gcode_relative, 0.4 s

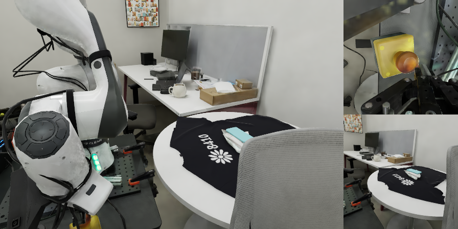R -26 -291 131, -4 44 -90, -9 89 44, 0. Camera 79 -732 576, 28 86 -41, 95 -31 0

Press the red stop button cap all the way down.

G91 G1 X-0.1 Y-0.3 Z0.1
